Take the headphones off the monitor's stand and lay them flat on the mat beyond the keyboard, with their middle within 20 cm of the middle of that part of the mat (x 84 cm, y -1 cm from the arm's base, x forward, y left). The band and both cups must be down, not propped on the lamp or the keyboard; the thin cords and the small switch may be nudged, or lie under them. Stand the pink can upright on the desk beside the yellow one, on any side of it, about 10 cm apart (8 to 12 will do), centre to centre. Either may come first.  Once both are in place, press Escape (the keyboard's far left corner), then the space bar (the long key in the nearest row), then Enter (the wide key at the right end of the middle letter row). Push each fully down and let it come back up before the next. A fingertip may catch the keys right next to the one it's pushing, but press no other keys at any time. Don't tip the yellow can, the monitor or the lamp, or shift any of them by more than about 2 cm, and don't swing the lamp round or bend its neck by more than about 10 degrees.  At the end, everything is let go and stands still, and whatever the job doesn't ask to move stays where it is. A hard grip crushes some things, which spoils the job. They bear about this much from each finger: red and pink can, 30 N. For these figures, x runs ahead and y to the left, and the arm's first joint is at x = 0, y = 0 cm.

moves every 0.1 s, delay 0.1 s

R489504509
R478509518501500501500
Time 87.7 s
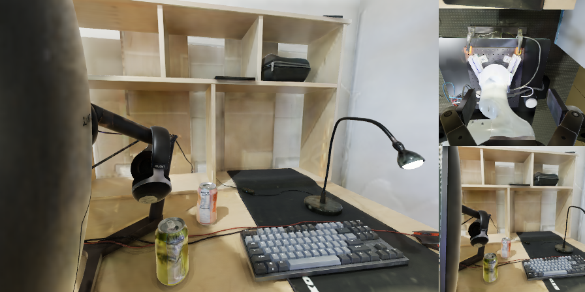C510 R603476293512598486598491520089e608424187

R461516531503501502500
R449521541503501503500
R443524546503502503500
R441526548502502503500
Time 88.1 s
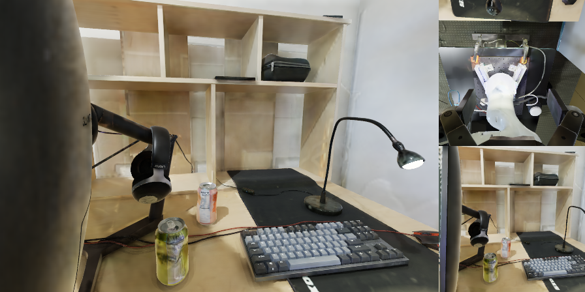C510 R591481303510599491598492520089e607421192

R441527549502502503500
R441526549501502503500
R441526549501502503500
R441527550501502503500
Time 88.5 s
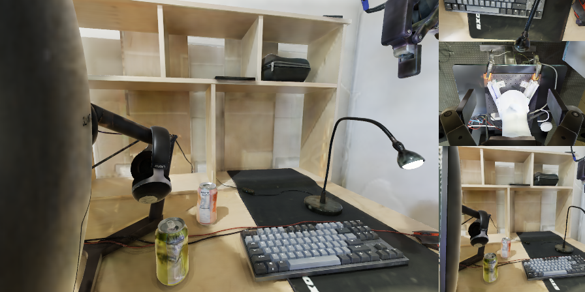C510 R575491316508600494598494519089e604415205

R441530550500502503500
R442532549500502503500
R441533549500502503500
R441533550
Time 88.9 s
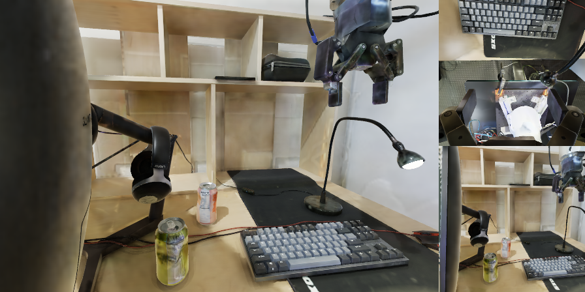C510 R559501329506600496598495519089e600412222

R440533550
R441533550500501502500
R441534552
R443535553501501501500
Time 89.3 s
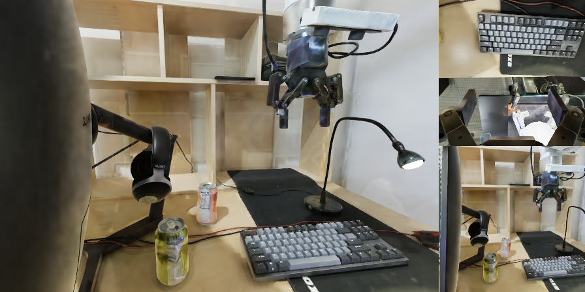C510 R542511340503600496598498518089e594412240

R444535554
R444535554
R444535554502501500500
R443536555
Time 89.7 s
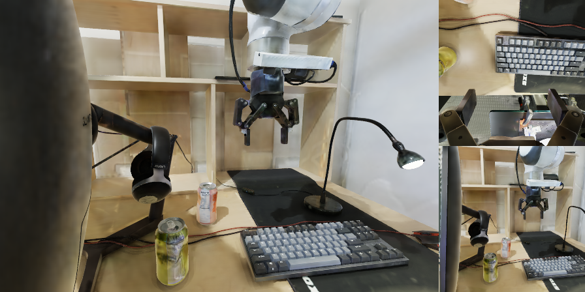C510 R526522353502600496598499518089e588418259

R443536555502501501500
R442536555
R443537555502501501500
R445538555
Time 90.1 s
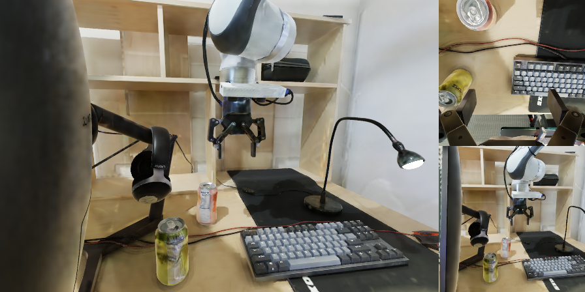C510 R510532365501600497598500518089e580429275

R453539549
R461540543502502499500
R472536535
R478531530
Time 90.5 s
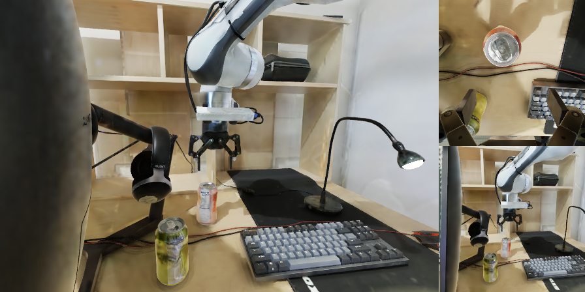C510 R497545375499600498598502518089e572442287

R485522524
R489515520
R495507515
R499502512
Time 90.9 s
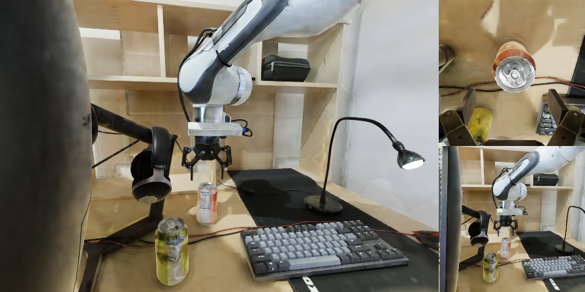C510 R493551379498600498598502517089e568449291

R502499509501501497500
R503497507501501497500
R504497506501500497500
R504498505501500497500
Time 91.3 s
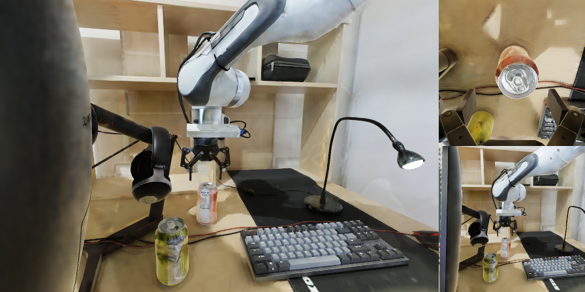C510 R492551381498600499599502517089e567451292

R503499504
R502500503
hold
hold
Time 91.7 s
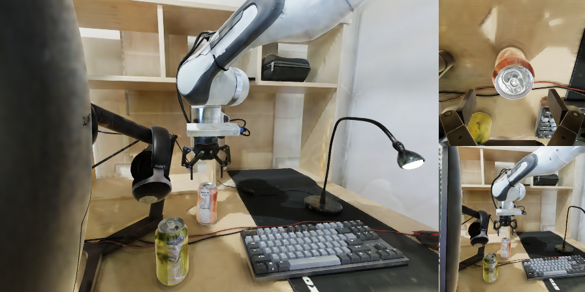C510 R493551382500600500599500517089e567452292

hold
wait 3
R500503499
R500506499
R500506499
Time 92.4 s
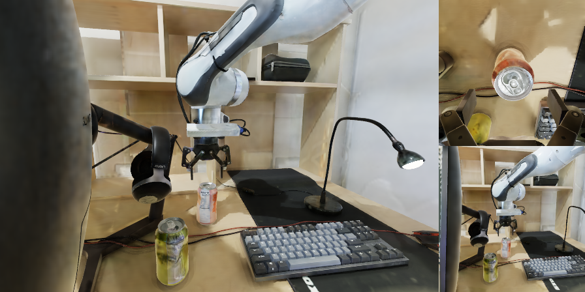C510 R493552382500600500599500517089e567452292

R500508499
R500509500
R500508500
R499509501
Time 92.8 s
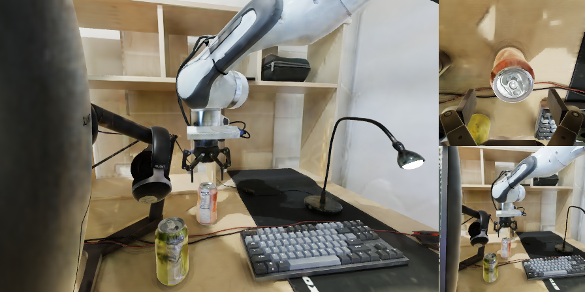C510 R494554381501600499599499517089e566453293

R499509501
R498508502
R498509502
R497510503
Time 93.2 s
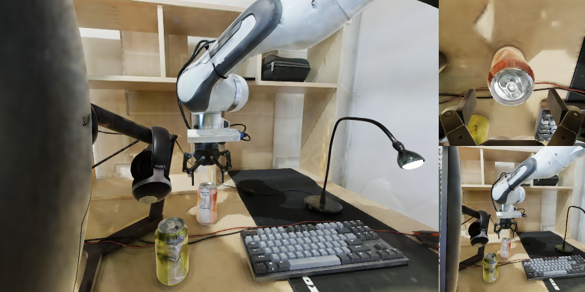C510 R494556381502600498599499517089e566454293

R497508503
R497509503
R497510503502500502500
R497509503502500502500
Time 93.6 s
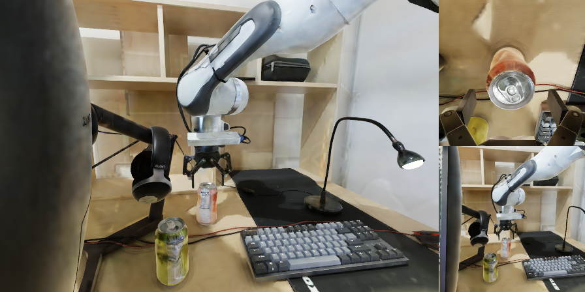C510 R494558381502600498599499517089e566455294

R497510503502500502500
R497510503502500502500
R497508503503500502500
R497509503503500502500
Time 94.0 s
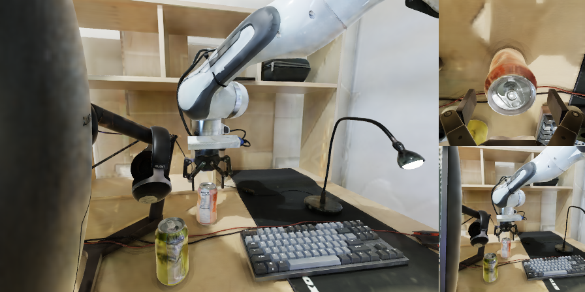C510 R494560381502600498599499517089e566456294

R497510503
R498509502
R498507502
R498504501
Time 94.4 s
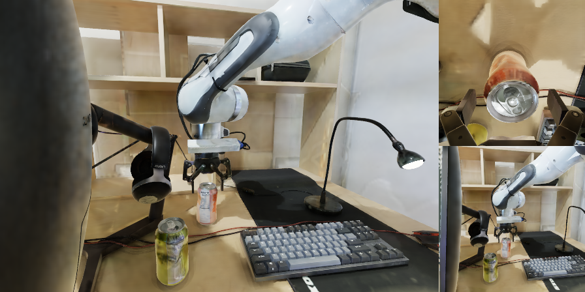C510 R494562381501600498599499517089e565457294

R498502501
R498502501
R498502501
hold
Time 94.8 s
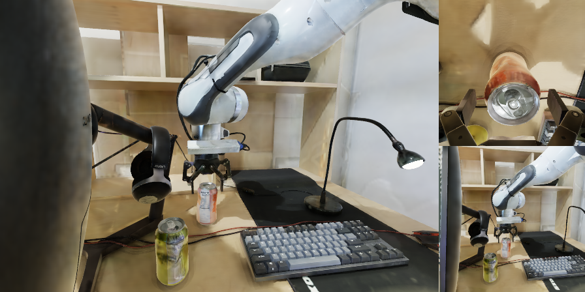C510 R493563382500600499599500517089e565457294

hold
R502499499
R502498499
R502497499
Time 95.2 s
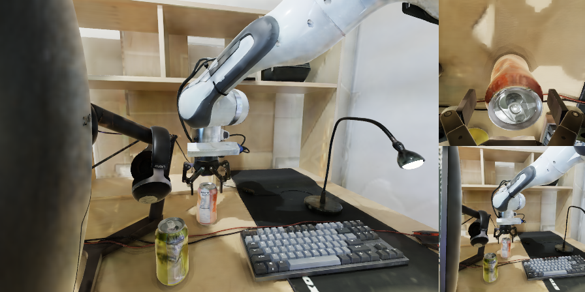C510 R493564382500600500599500517089e565457294

R502496499
R502496499
R501497499
R501499499
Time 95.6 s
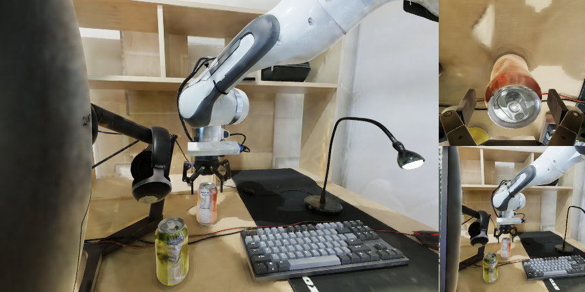C510 R493563382500600501599500517089e566456294

hold
hold
hold
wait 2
R500500500499500500476
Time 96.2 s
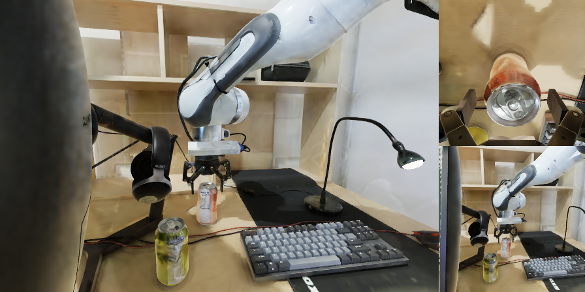C510 R493563382500600500599500517089e566456294

R500500500499500500476
R500500500499500500479
R500500500499500500489
hold
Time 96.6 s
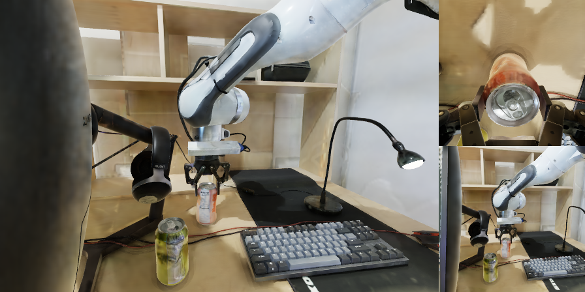C510 R493563382500600500599500517065e566456294

hold
hold
hold
hold
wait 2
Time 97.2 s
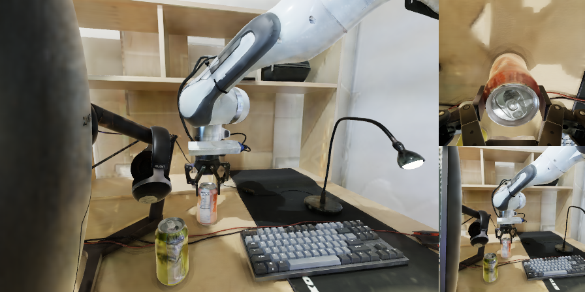C510 R494563382501600500599499517065e566456294

R498492501
R497485501
R497480500
R497476498
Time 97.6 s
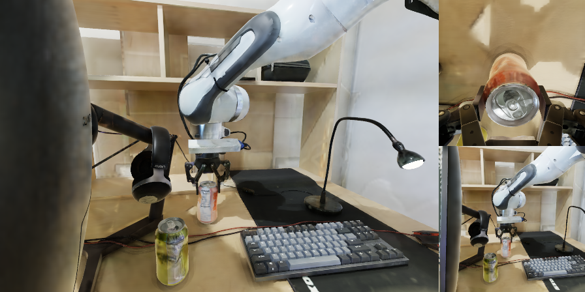C510 R494561382501600500599499516065e566456294

R498478496
R498481495
R498487495
R498492495
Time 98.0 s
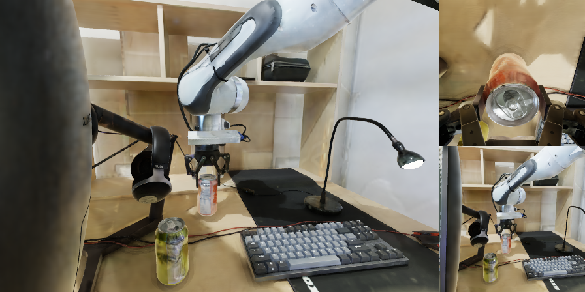C510 R494555383501600501599499516065e566454293

R498496495
R497497495
R497497495
R498497495
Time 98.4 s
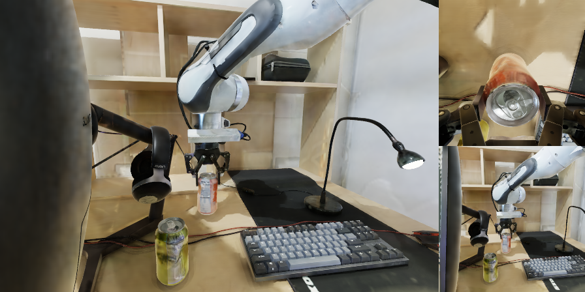C510 R494555383501600500599499516065e566454293

R499498496
R500498497
R501499498
R502500498
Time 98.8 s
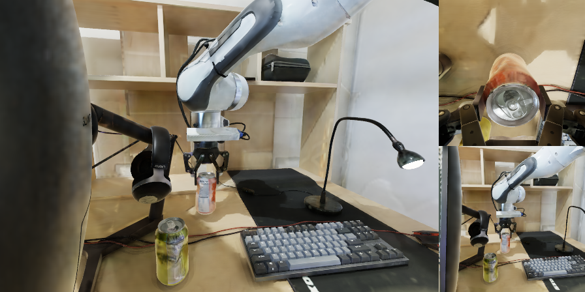C510 R493554382500600500599500517065e566453293

R502501498
R502501499
hold
hold
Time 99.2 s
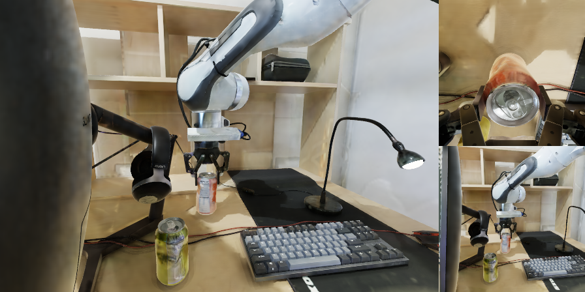C510 R493554382500600499599500517065e566453293

hold
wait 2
R501501490501505500500
R504501479501510500500
R507501463501518500500
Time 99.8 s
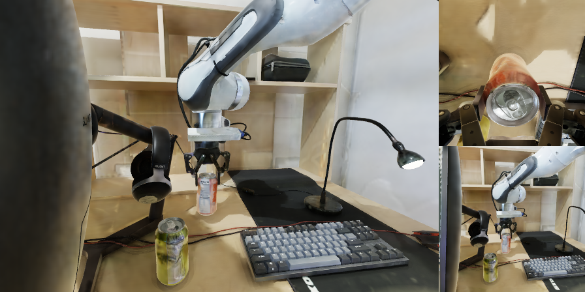C510 R494554380500600499599500516065e567451292

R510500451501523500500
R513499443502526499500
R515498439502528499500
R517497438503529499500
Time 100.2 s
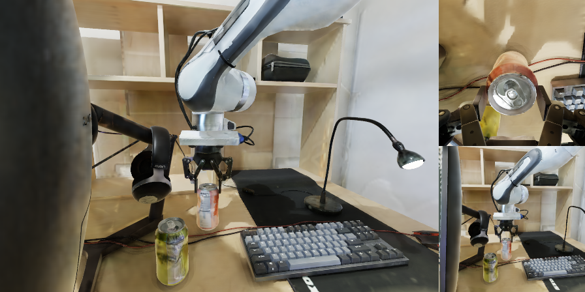C510 R495555367500600497600500495065e569443286

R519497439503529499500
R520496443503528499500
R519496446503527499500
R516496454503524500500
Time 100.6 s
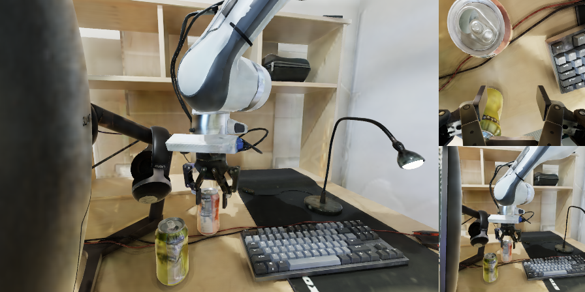C510 R499556346500600497594499466065e572431275

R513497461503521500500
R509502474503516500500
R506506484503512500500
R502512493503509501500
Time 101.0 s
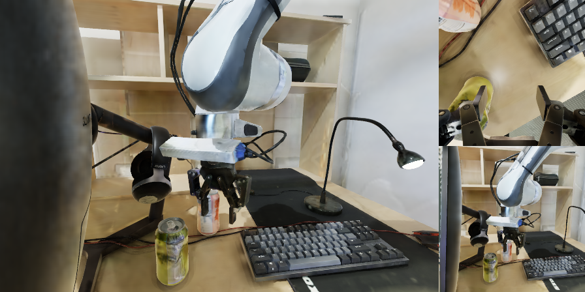C510 R503556335501600498587498451065e574425268

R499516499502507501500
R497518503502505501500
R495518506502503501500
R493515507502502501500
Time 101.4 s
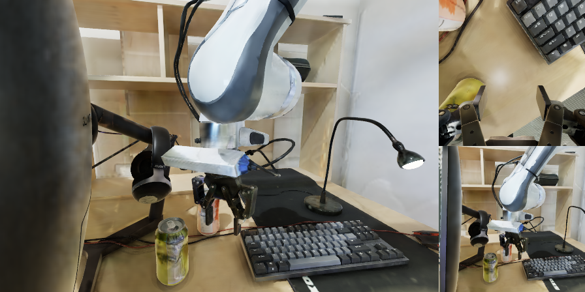C510 R505560333501600498585498448065e574425267

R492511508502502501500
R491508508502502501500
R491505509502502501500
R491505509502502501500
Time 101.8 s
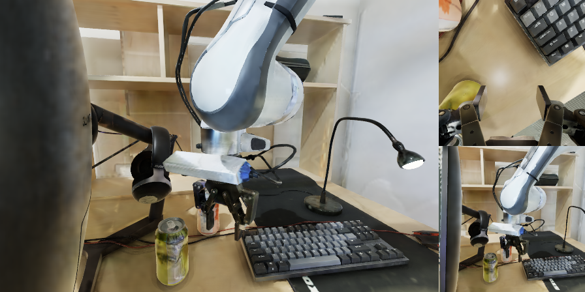C510 R505562333501600498585498448065e573426268

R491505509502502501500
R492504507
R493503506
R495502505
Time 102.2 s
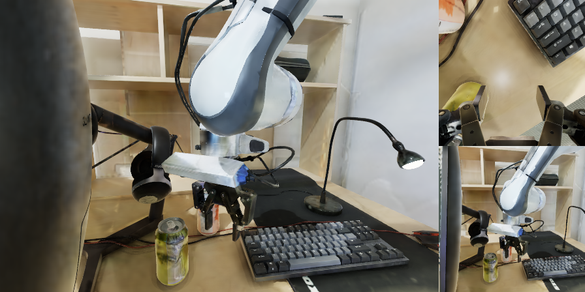C510 R504563334500600499585500447065e572426268

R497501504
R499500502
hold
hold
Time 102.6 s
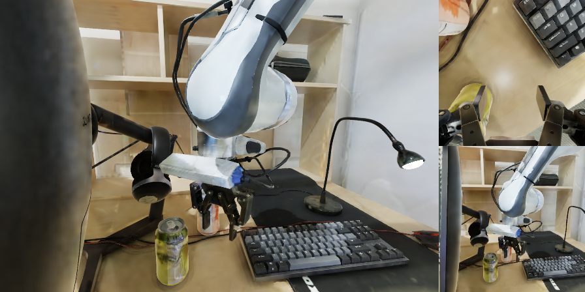C510 R503563335500600500584500446065e572427269

hold
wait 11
R501485503500495499524
R500470506500491499524
R498455516500484499521
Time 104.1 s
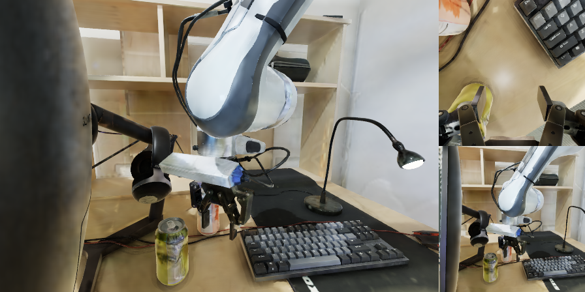C510 R503562335500600500586500448077e572426268

R496445525500479499512
R491458543500476500500
R488474557499474500500
R486492564498475500500
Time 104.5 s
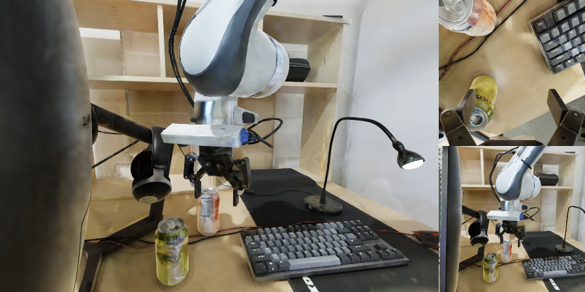C510 R501548343500600502594500465089e574425267

R483505566498477500500
R483515560498482500500
R483518554498487499500
R486517542498491499500
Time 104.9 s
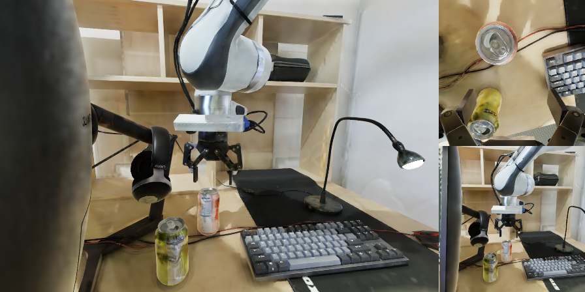C510 R498547361500600501599500485089e571432276

R488514534498494499500
R491510524499496500500
R494506516499497500500
R497504511
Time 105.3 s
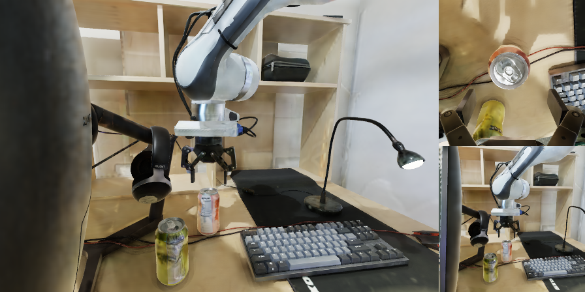C510 R495549367500600501599500488089e569438282

R499503507
R500503506
R500503506
R500503505
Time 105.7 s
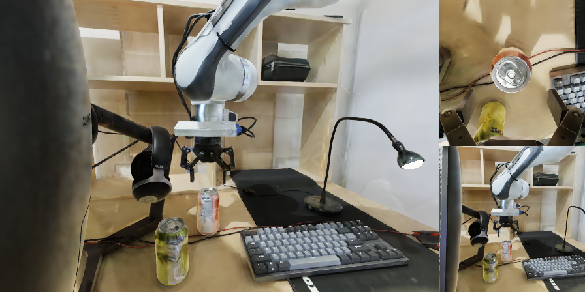C510 R495549368500600500599500489089e568440283

R499503504
R499502502
hold
hold
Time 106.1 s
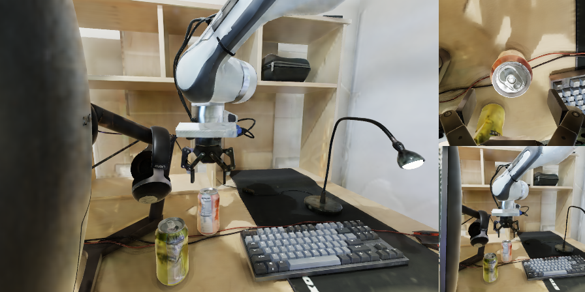C510 R495550370500600500600500490089e568441284

hold
hold
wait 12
R501502500499500499500
R501505500498500498500
